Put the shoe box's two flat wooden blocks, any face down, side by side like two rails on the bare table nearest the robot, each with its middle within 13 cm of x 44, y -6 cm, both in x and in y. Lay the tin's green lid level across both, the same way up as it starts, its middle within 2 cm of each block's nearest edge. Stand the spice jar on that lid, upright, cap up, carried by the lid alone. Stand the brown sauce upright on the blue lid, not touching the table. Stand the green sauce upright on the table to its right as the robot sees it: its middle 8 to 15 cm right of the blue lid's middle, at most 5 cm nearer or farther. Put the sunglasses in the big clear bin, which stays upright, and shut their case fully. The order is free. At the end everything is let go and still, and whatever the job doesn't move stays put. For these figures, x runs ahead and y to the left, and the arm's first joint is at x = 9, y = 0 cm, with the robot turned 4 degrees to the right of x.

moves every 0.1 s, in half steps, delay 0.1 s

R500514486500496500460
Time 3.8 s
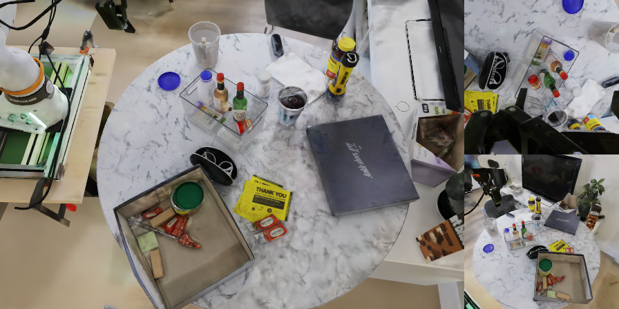C563 R452621397514597521521477595088e324558402

R499528473500494500460
R500550454500490500460
R501566435498486499466
R501574428498484499476
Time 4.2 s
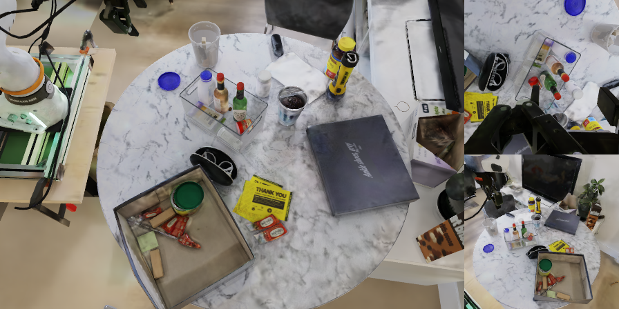C563 R452625393513597522518476595055e325557401

R502578423498484499486
R502578423497482498500
R502576423497482498500
R501558440497486498500
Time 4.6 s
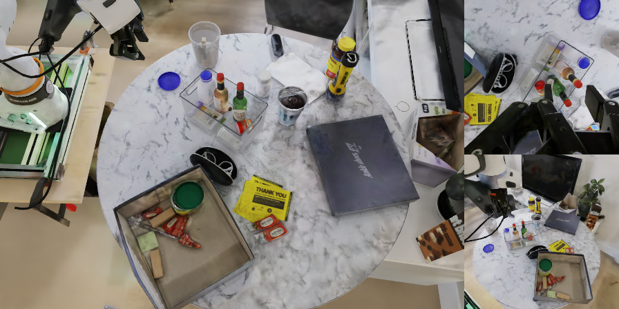C563 R452637383511597523511475596040e329556399

R501558440497486498500
R501560435497486498500
R501570428497484498500
R501558440497486498500
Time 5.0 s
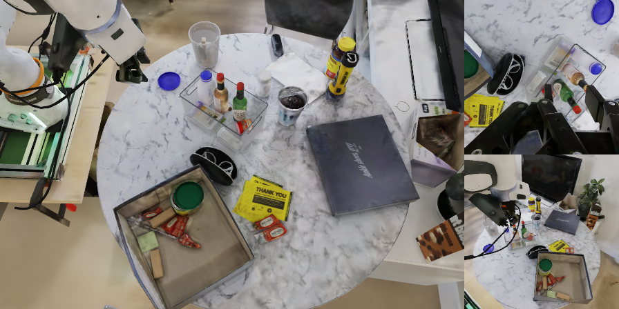C563 R452645376510596524505475597040e334555397

R500562437497486498500
R501564435497484498500
R501570428497482498500
R502558441497486498500
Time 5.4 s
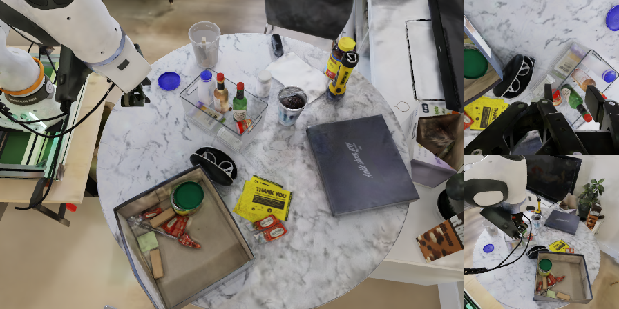C563 R452655366509597525497475597040e341554395

R504560442498486499500
R507560441498484499500
R508566435500484497500
R512552445500488497500
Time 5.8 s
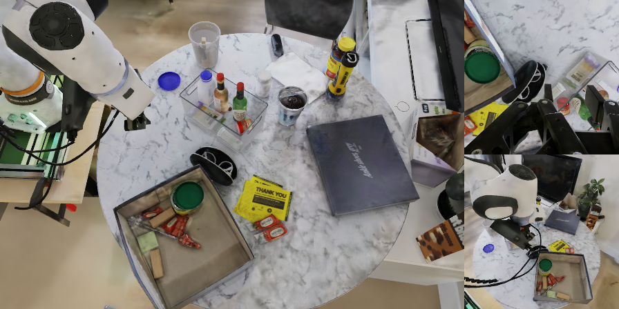C563 R451663359507597524492476597040e348553394

R516554443500488497500
R518556439500486497500
R518562432500484497500
R516552443500486497500
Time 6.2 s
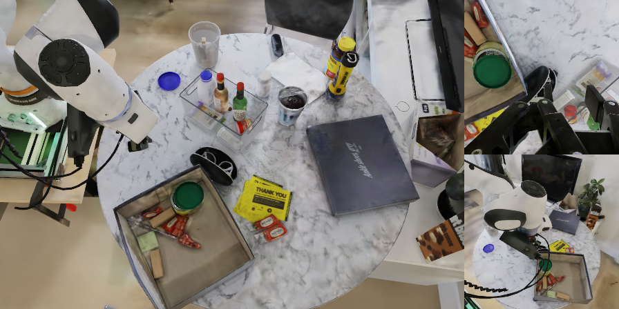C563 R450672351506597525486476596040e357553392

R516556438498486499500
R517560437500486497500
R519566428500484497500
R516554438498486499500
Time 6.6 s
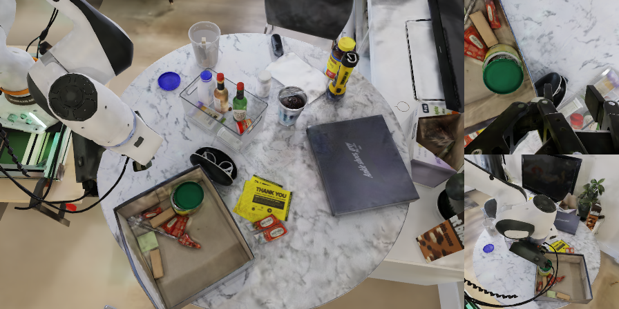C563 R451680344505596526479476595040e368554391

R515558433498486499500
R515562430498486499500
R515568423498484499500
R510556429497488498500
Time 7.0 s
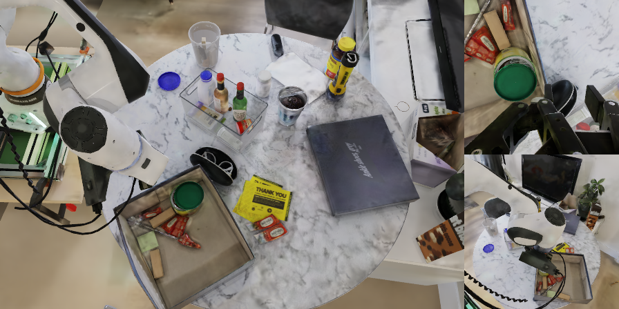C563 R451689336503596527473475593040e380558390

R510560429498486499500
R511562428498486499500
R514568424500484497500
R513558439500486497500
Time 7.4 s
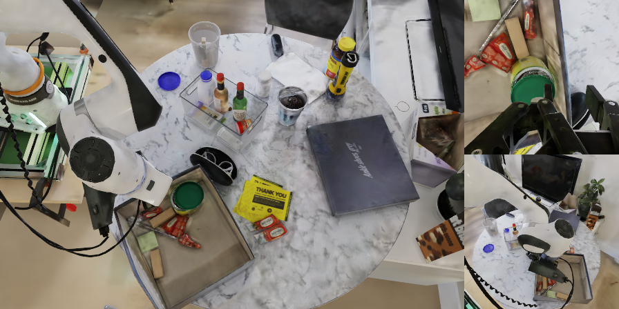C563 R451698327501597526468476592040e392563387

R514566444500486497500
R515574450501484498500
R518582447501482496500
R516566455500486497500
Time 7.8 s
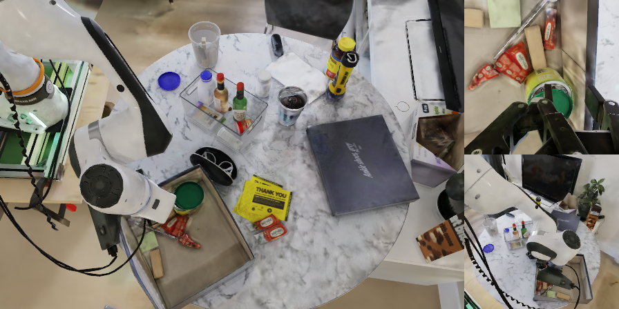C563 R451707321499597526461476589040e401570384

R516574463500486497500
R518580471501484496500
R520568478499486494500
R519570484499488494500
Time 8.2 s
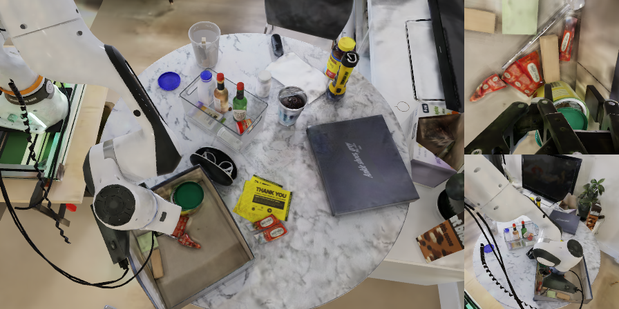C563 R451718318497596526455475586040e408577380

R517562490499488494500
R518556495499490494500
R518548495499490494500
R517534493500494493500
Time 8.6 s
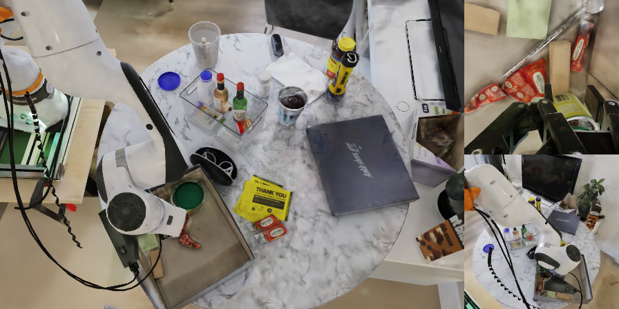C563 R451727318495597526451475583040e412582378

R516526494500494493500
R515520493500496493500
R513518495500496493500
R515518496500496493500
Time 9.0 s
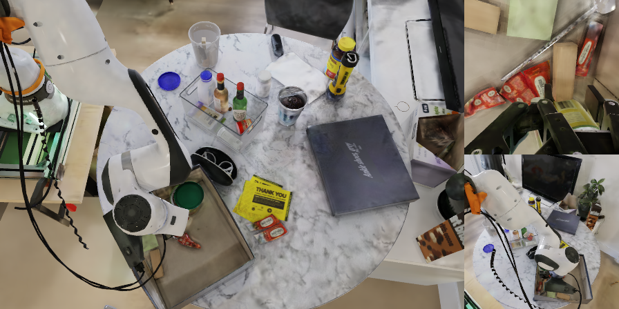C563 R452731319494596526448475582040e414585377

R515520496500496493500
R515520496499498494500
R515516496499498494500
R513510495
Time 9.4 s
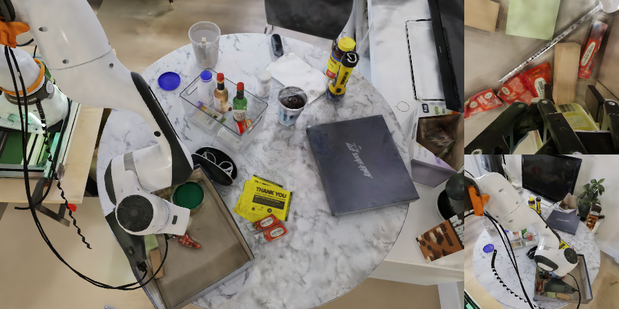C563 R452734320494596526447475581040e415586376

R515504493500500493500
R513502492500500493500
R514500490500500493500
R513500492499500494500
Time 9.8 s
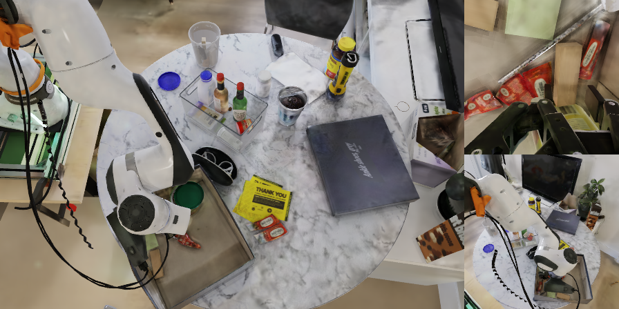C563 R452734320495597526447476581040e415587376

R510500492
R506500495
R504500498
hold
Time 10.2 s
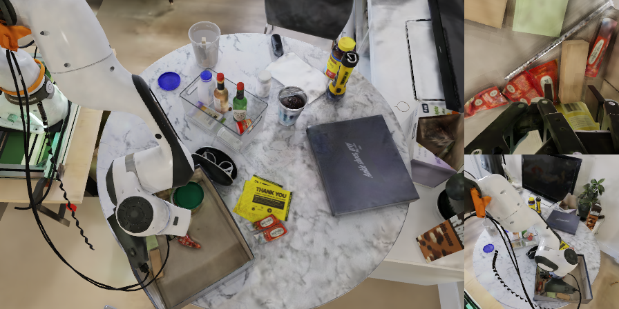C563 R453734319496597525447477581040e415587375

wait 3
R487504498497498505500
R479504495494496508500
R472506495492494511500
R469504496491494513500
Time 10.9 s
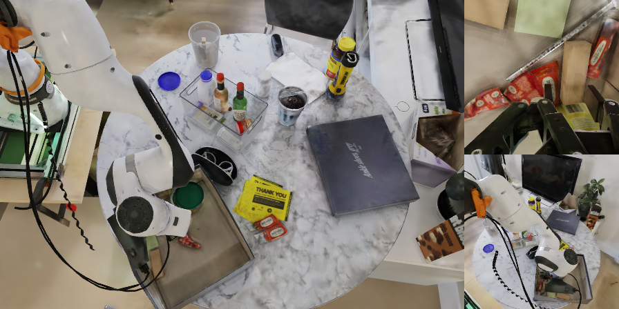C563 R453735318495597524446477581040e416587375

R468500497491494513500
R465498498491496516500
R462496498490496518500
R461496497490496518500
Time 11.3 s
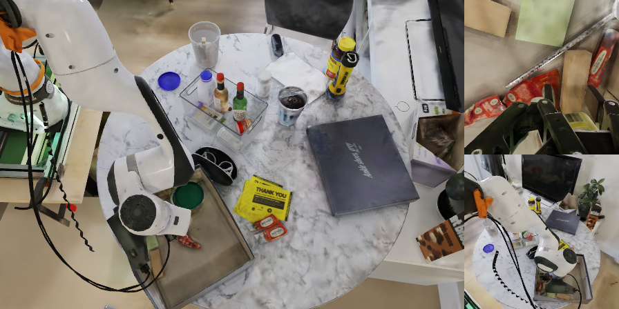C563 R451736317492597522444477580040e416588376

R462496498490498515500
R470496498491500513500
R473494501492500511500
R477492501493502510500
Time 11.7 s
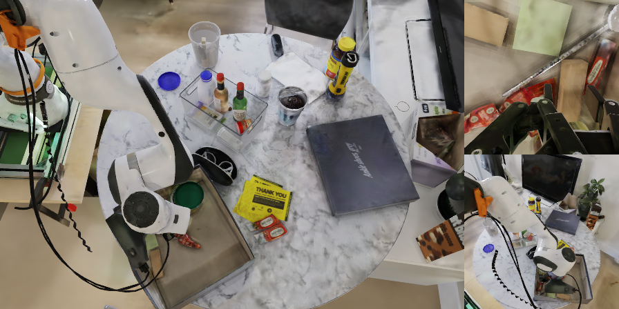C563 R449737317489597519444478580040e417588377

R480490501494502508500
R480490501496502509500
R480490501496502509500
R483490503497502508500
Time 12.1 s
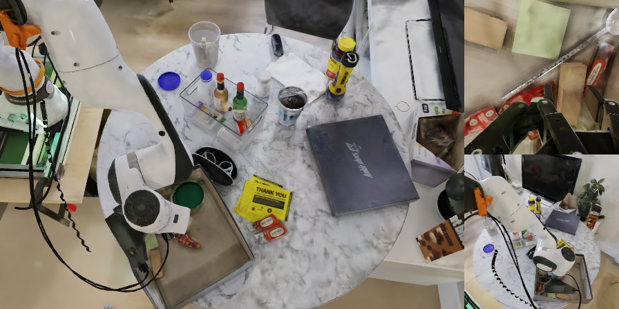C563 R448737316487597518444478580040e417588378

R489492505
R494494505
R498494503
R499494502
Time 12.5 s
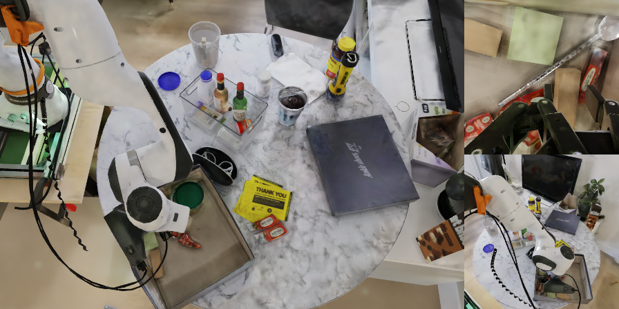C563 R446736317484597517445477581040e418588379

R502494501
R500494503
R502496504
R500498503
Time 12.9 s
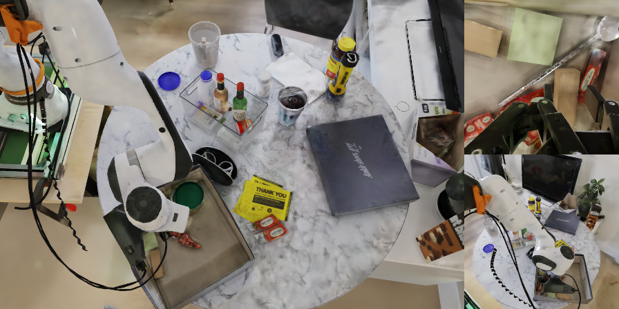C563 R446736317485597517445478581040e417587379

hold
hold
hold
hold
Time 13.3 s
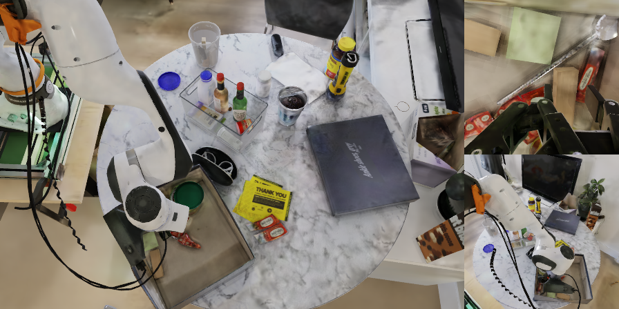C563 R446735317485597517446477581040e417587379

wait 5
R504500501
R503506500
R501512498
R497516498
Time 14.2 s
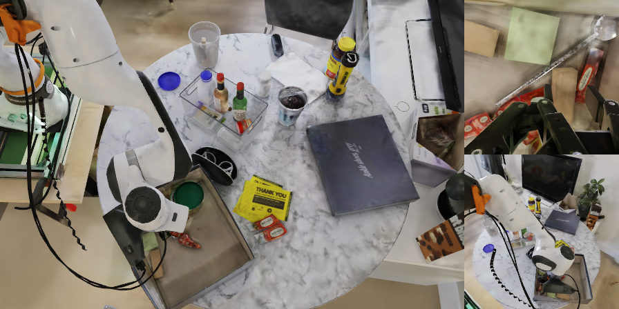C563 R446736317485597518446477581040e417587379

R495520497
R492522497
R491524496
R491526496
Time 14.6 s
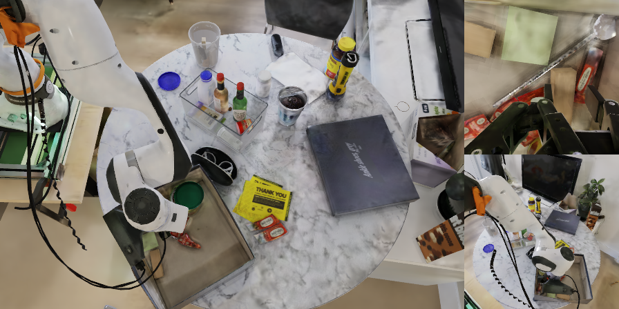C563 R445737318485597519446476581040e417587378

R492526494
R493524493
R495520489
R497518491
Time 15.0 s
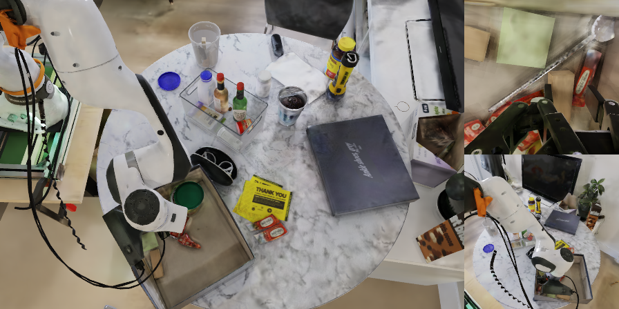C563 R445738319484597520446475581040e417588378

R498516489
R498516489495498497460
R499516492497498498460
R500512497497500498463
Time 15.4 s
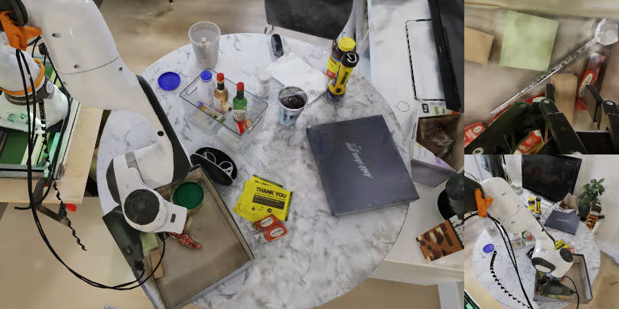C563 R444739317485597518445477580026e417588378

R501508498498500499473
R500506500498502499474
R500506500498502499474
R501488498498502499474
R501470498
R500446490
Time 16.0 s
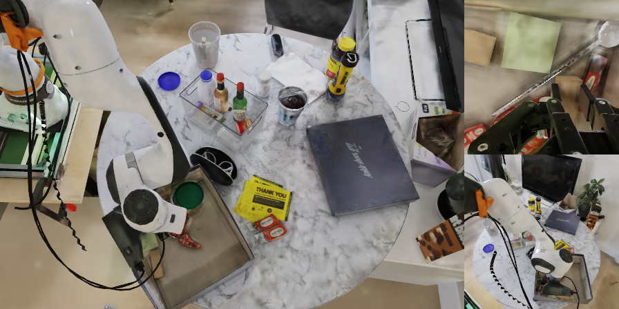C563 R444739317485597517445477580026e417588378

R500422483
R499396480
R497380483
R497368493
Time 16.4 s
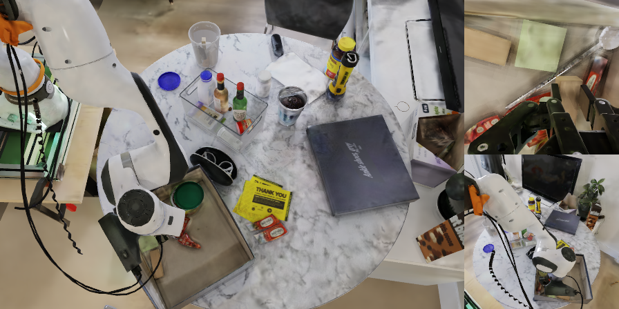C563 R445730312487598516444479580026e414584378

R499364502
R499378509504504505490
R496392512504504505490
R493426514503504507490
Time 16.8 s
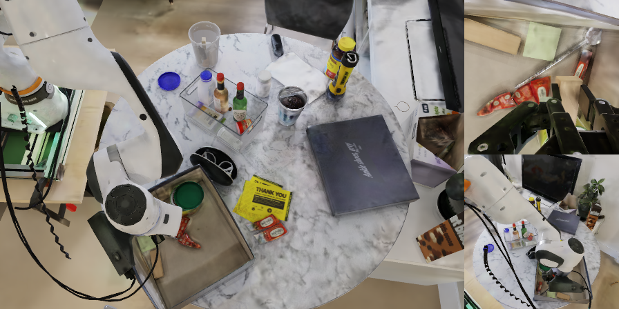C563 R447714310488598517444479580026e408577380

R490454515501504506490
R487474515501504506490
R485484514500504507490
R486484512500504507490
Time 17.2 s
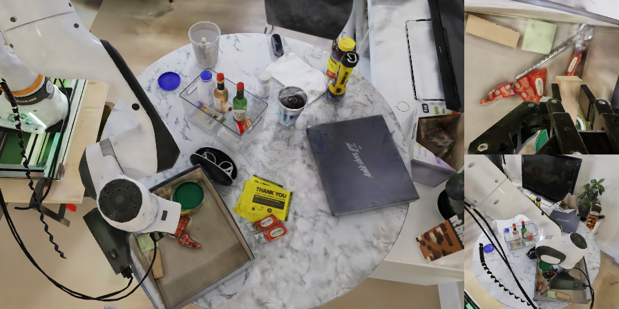C563 R447711310488598517444479580026e406574381

R489482512500504507490
R492482511501504506490
R496484509
R497490505
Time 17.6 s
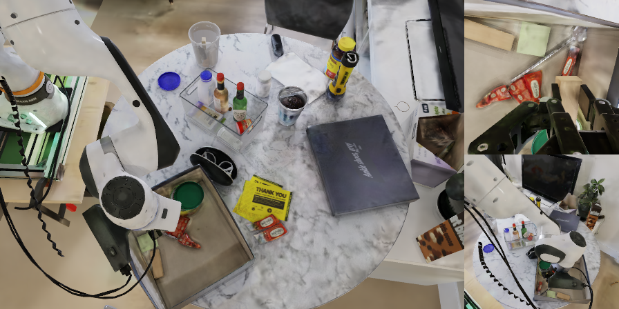C563 R446709312485597517445478581026e405573382

R497496500
hold
hold
hold
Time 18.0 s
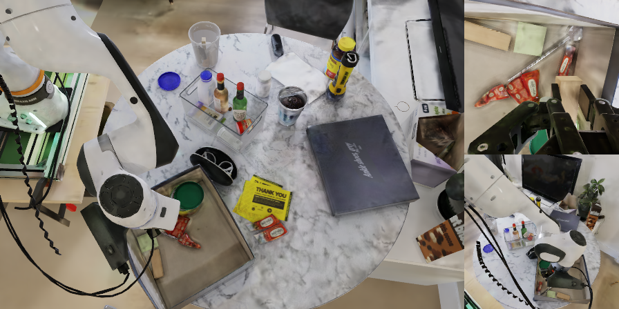C563 R445708312485597518446477581026e404573382

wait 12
R502476501500496500490
R500450503500492500490
R494440530500486500490
R487436561501484498490
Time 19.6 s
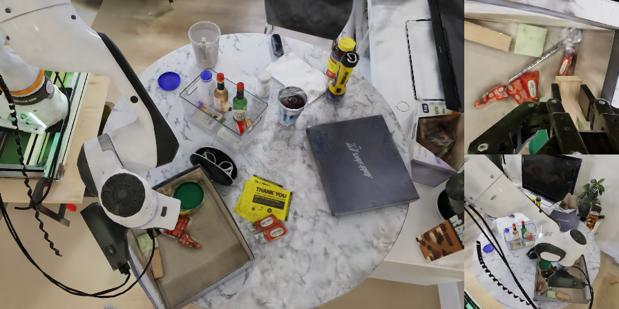C563 R445705312483597516442477578025e402570384

R483440581502484497490
R472470600502486497490
R467496606502488497490
R463518606500490497490
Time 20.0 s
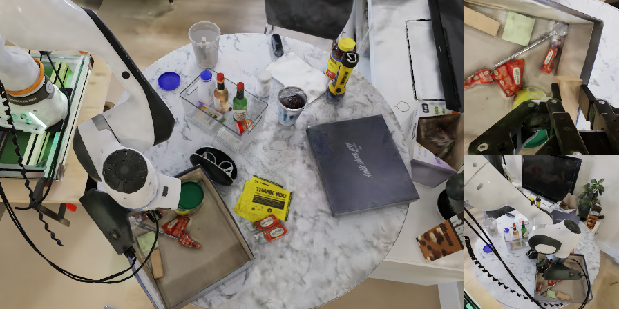C563 R444701324482597516436476573025e397566387

R468522585498494496490
R471526584498494496490
R475528585498492496490
R475530592499492494490
